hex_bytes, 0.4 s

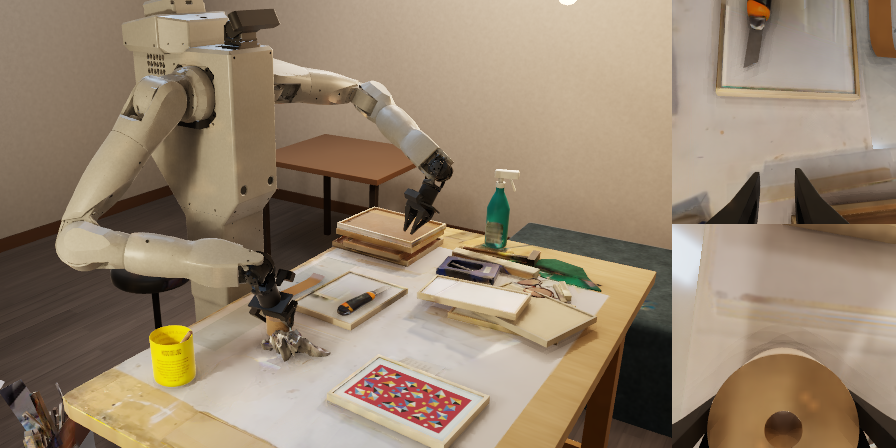R -152 873 1632, 20 90 38, 89 0 -46, 68. L 226 741 1979, -46 82 -34, -77 -19 60, 21. Camera 906, 0 34 94, 100 0 0

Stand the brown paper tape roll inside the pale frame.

98C80F6888088077FC4F2800800800800800800C0A
